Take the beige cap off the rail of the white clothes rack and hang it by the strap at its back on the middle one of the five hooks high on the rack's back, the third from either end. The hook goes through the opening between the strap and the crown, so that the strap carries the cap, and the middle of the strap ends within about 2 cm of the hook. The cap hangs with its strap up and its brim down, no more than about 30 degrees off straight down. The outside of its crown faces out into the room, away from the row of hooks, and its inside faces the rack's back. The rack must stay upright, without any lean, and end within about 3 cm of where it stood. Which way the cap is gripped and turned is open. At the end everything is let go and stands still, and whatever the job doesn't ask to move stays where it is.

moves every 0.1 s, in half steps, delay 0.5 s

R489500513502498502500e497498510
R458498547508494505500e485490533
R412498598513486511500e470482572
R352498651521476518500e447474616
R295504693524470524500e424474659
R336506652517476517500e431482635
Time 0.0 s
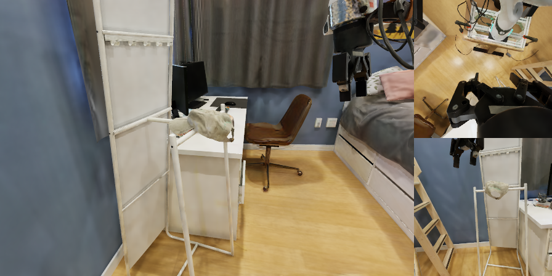C523 R589529375513597479420498440088e620457278

R307518664517474519500e416492654
R276528673520470526500e403508663
R321518637516476521500e422510626
R295528637516474523500e409524635
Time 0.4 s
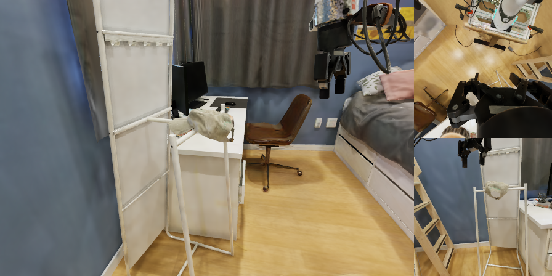C523 R574529391507599491425499433088e616455287

R281538634518474525500e403538635
R267540631520474530500e400550633
R287544610516478525500e407554619
R341536582511482519500e425548591
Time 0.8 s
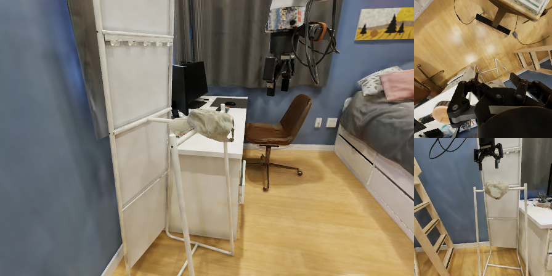C523 R545533413497600503435500424088e605454306

R406520555507488513500e453534559
R453502535503494508500
R480488521502496504500
R489484511
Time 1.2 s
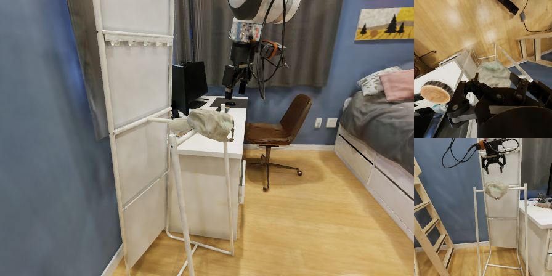C523 R515539429484598511444500417088e594458321

R493486508
R496492504
R496498502
hold
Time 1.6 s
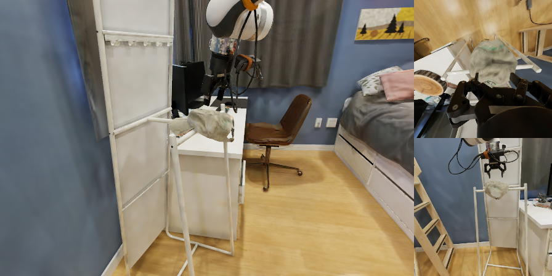C523 R504543435480597513447500415088e587462329

hold
hold
hold
hold
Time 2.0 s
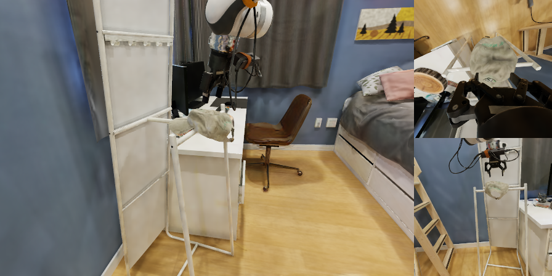C523 R503541436478597514447500415088e587462330

hold
hold
hold
hold
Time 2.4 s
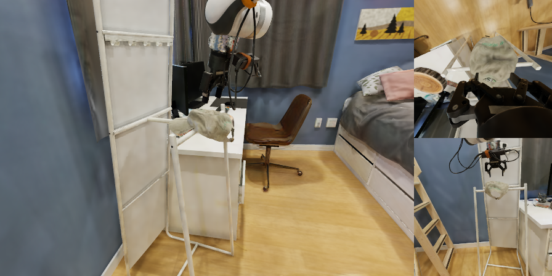C523 R503541436478597513448500415088e587462330

R500522502500502502500
R502544506500506502500
R497562510
R493568512
R489562511
R491542507
R492532505
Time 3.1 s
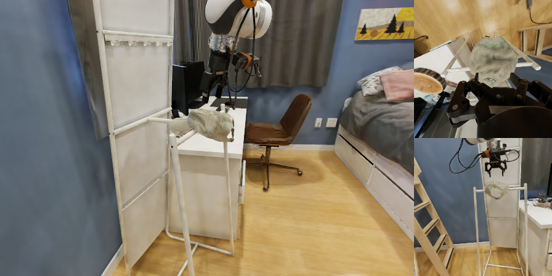C523 R503543436478597512448499415088e586463331

R492524505506502502500
R492522503506502502500
R492524503
R494524504
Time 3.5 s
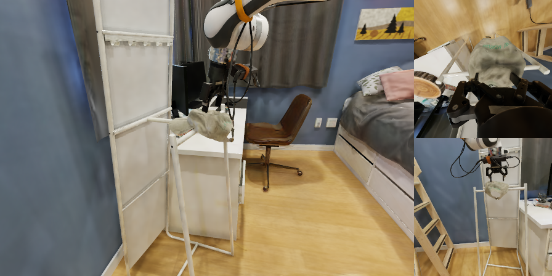C523 R502551437479597511447498415088e585465333

R494524504
R494524504
R494520502
R496514502
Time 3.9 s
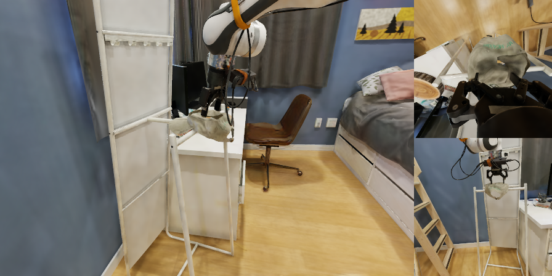C523 R501555438479597511447498415088e584466335

R496510500
R498506500
R498504500
R498504500
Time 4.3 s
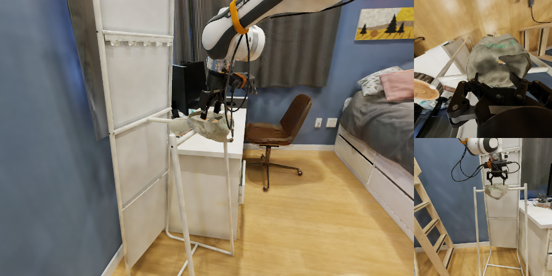C523 R501557439479597511447498415088e583466336

R498504498
R500502496
R502498494
R502496494
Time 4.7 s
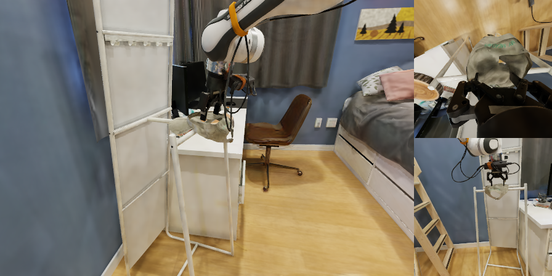C523 R501558439478597512447498415088e583467336

R504494496
R504494496
R504496498
R504500500
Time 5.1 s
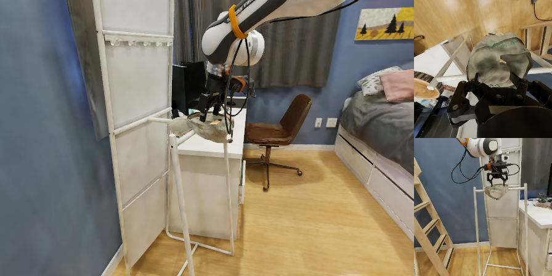C523 R500559439478597513447499415088e583467336

R504502502
R504502502
hold
hold
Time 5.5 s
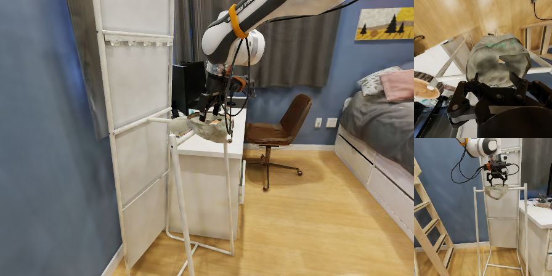C523 R500558438477596514446499416088e583466335

hold
hold
hold
R498500500498500500460
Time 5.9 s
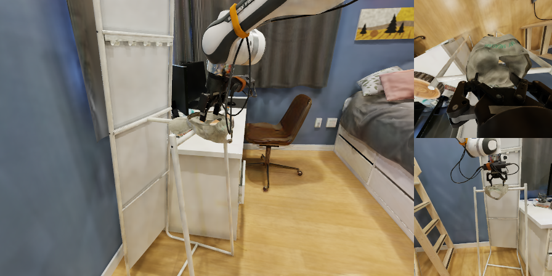C523 R500558438478597514446500416088e583466335

R498500500498500500460
R498500500498500500460
R498500500498500500460
R498500500498500500460
R498500500498500500460
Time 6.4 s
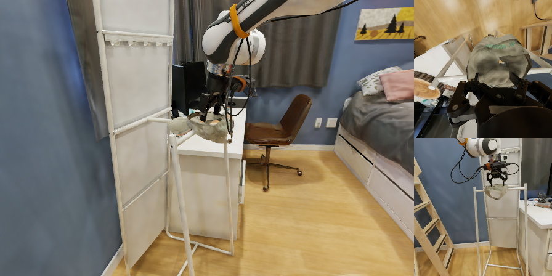C523 R501558439478597514446500416086e583466335

R496500500498500500460
R496500500498500500465
R496500500500500500474
R496502502500500500474
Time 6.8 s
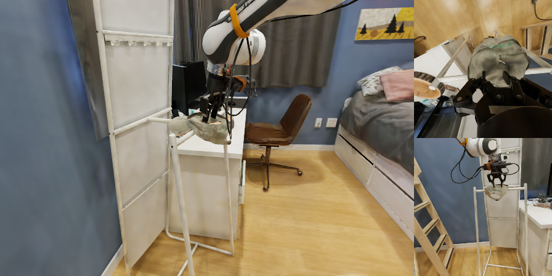C523 R501558439478597514446500416050e583466335

R496502502500500500474
R498502504
R498502504
R498502504
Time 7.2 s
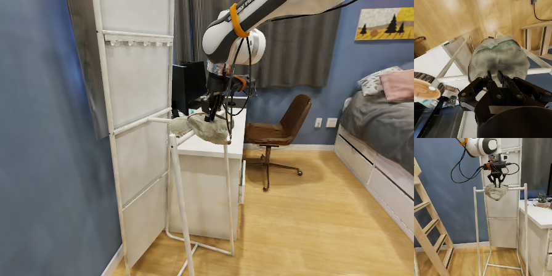C523 R501558438478597513446500416026e583466335

hold
hold
hold
hold
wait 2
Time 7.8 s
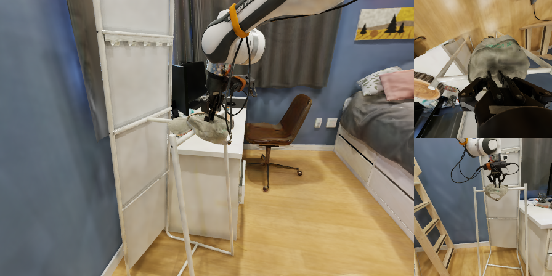C523 R500558438478597513446500416026e583466335

R500470500504500506490
R500442500507500511490
R498408500511504519490
R498382498512508527490
R500378498505518535490
R504384496501526538490
R506406494495534540490
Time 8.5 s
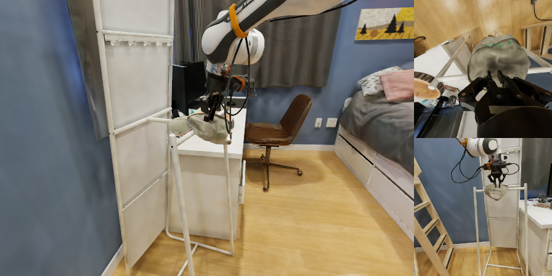C523 R500558439478597514446500416026e583466335

R506426494491538539490
R502448494487538539490
R502462496483538539490
R502470498481538539490
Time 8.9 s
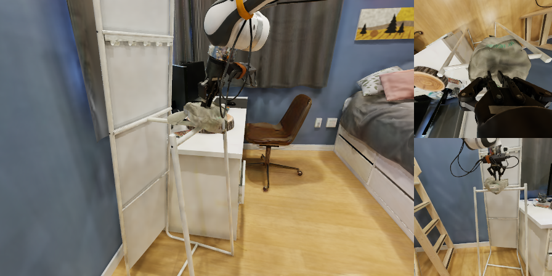C523 R498543440468593518442496419026e586463332

R502474500481540537490
R502472500479540537490
R500470500479540535490
R500468500477538534490
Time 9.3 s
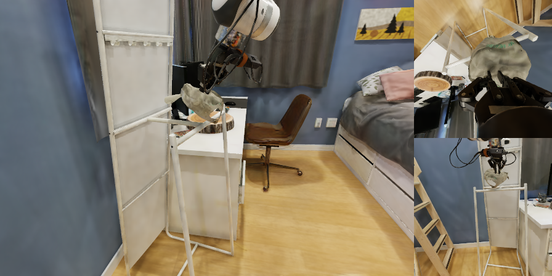C523 R496531441453586519430476433026e589461328

R500466500475538534490
R500464502473538534490
R500462502473538534490
R500460504471536534490
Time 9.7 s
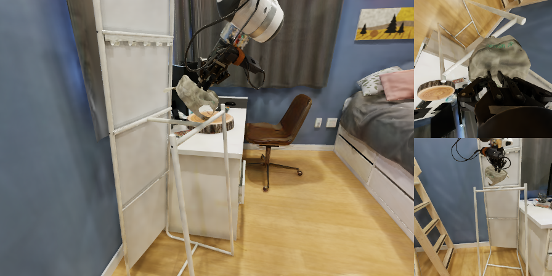C523 R494529442442579518425456451026e590460328

R500458506471536534490
R499456508469536532490
R497456510467536532490
R495452512467534532490
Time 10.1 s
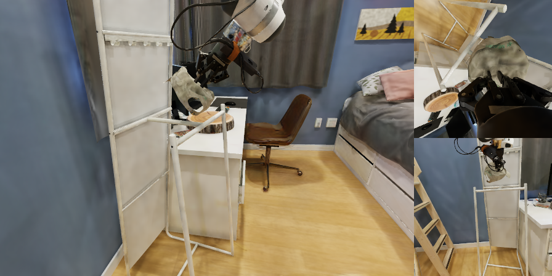C523 R491525443434573518426440469026e591460328

R493452512465534531490
R493452513463534531490
R493452513464534529490
R493454515464532529490
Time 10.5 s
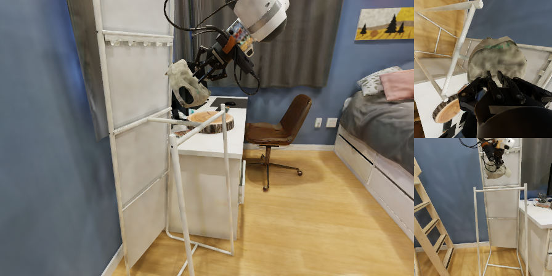C523 R489520444425564518435424495026e591460328

R493454515462532529490
R495456518462532529490
R494458520460532529490
R494460520460532529490
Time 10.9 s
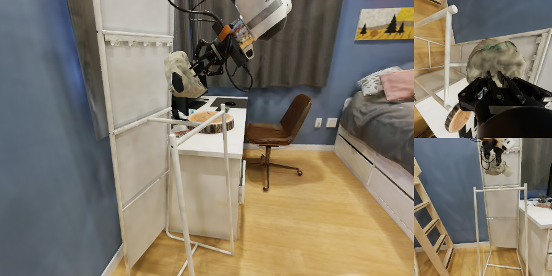C523 R486515445420557519446418516026e591460328

R492462521460532529490
R492462523460532529490
R494464526460534527490
R496466526460534527490
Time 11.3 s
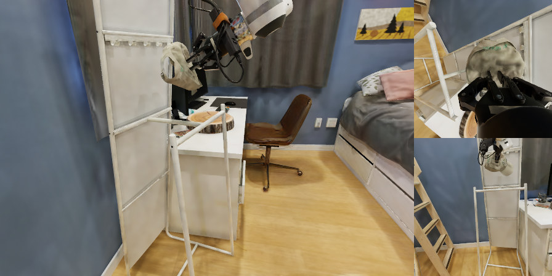C523 R483509445415549520461417539026e591460328

R496468526458534527490
R496470524458532527490
R498472524458532527490
R498474524458532527490
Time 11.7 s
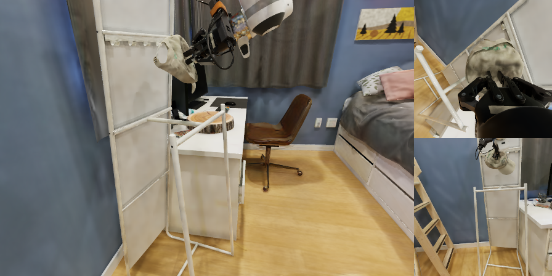C523 R480502446412541522480424562026e591460328

R498476522458534527490
R500478520456534527490
R501480518456532527490
R503484518456532525490
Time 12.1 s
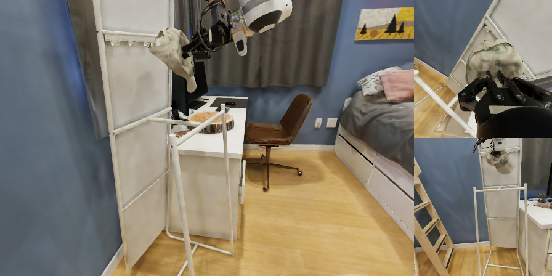C523 R479498448410536525496436577026e590460328

R505486516456532525490
R505488516456532525490
R505490514454532525490
R509494513458528523490
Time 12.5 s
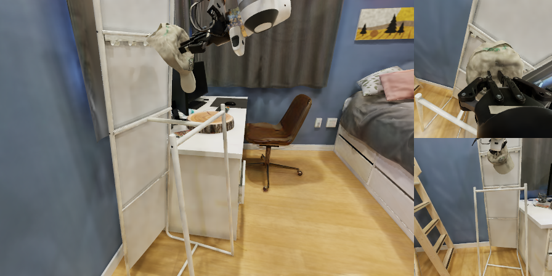C523 R477494449409530530516458589026e590461328

R511496511462526521490
R513498511475520514490
R513500511485516507490
R513502509492512503490
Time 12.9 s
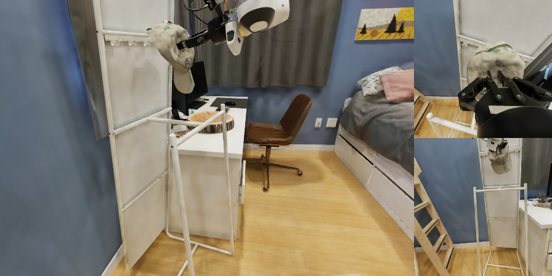C523 R476492450410527534529478593026e589461328

R513502509496512502490
R513502509496510502490
R513502509498510502490
R512502505498508500490
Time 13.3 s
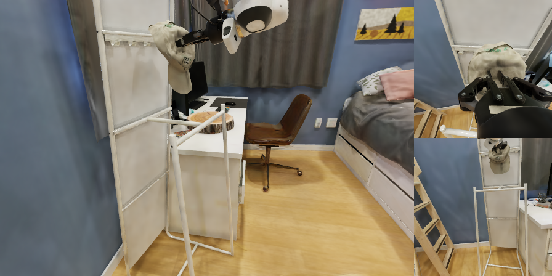C523 R475492450410524537538497593026e589461327

R508502501
R506502498
R504500496
R504500496
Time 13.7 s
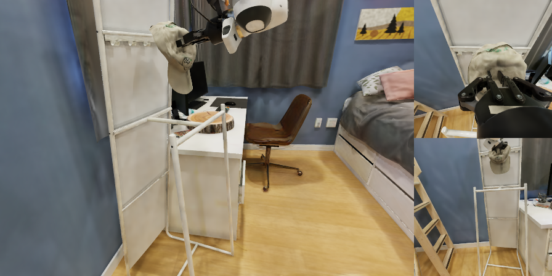C523 R476492451411524539540499592026e589461327

R502500494
R502500494
R502500494
R502500494
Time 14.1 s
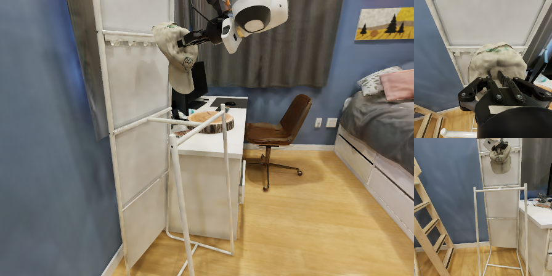C523 R477492452412525541543500590026e589461327

R502500496
hold
hold
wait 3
R492508501
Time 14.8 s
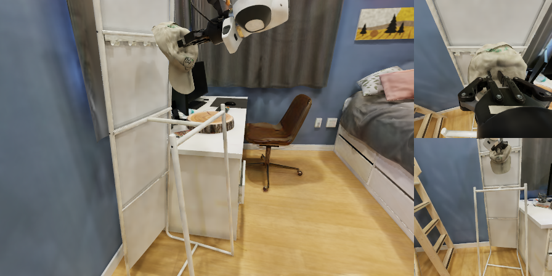C523 R477492452412525542543500590026e589460327

R482514505500498502490
R473522506
R467526510
R465526517
R464522523
R462516531
R461512535506502502490
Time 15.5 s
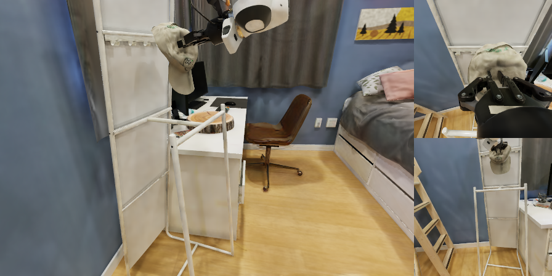C523 R476493451412525541542501591026e589460327

R455512539506502502490
R451514540506502502490
R451516540508502503490
R453520541508502501490
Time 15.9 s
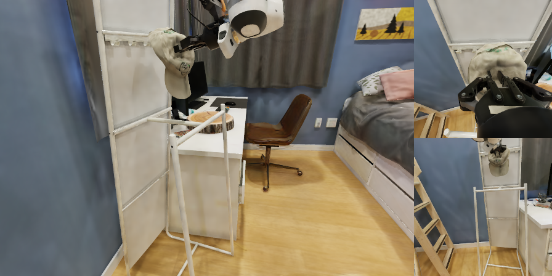C523 R473496450412526540542503591026e588461328

R461526537510500505490
R467534534509500509490
R473540532513502515490
R476544530515500519490
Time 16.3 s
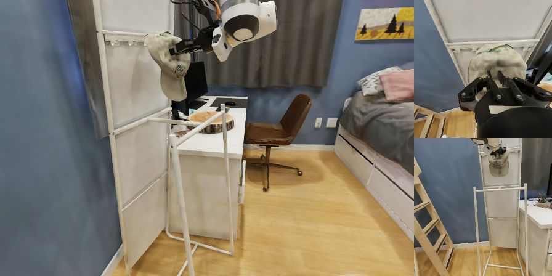C523 R468499452412525540542503591026e584464331

R480532529515500515490
R482528529517498519490
R484520529516498521490
R486512525516498521490
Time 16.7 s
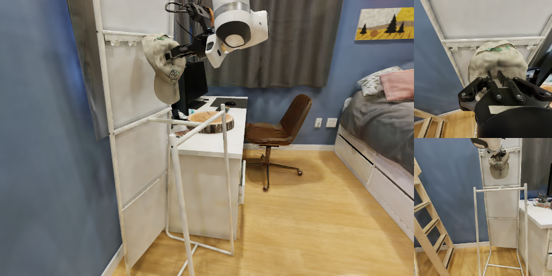C523 R464504454411522541543503590026e582466335

R486512525516498521490
R486512523516498521490
R486512521516498521490
R491510517513500515490
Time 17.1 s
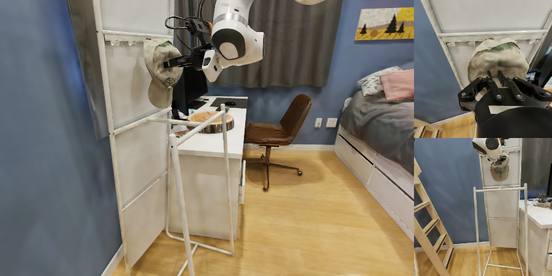C523 R462509455411514542543503590026e580468338

R493508517513500517490
R491506517515500519490
R493504517515500517490
R497504518513500513490
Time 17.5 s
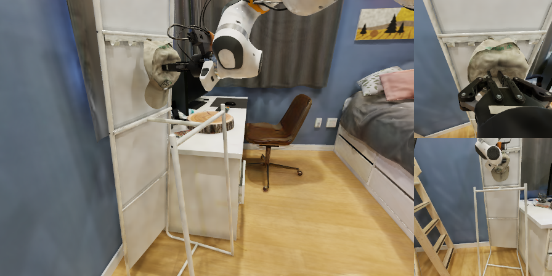C523 R460511457409502542542503591026e579471341

R499502516509500509490
R501498514508502507490
R501494514508502505490
R503494514508502505490
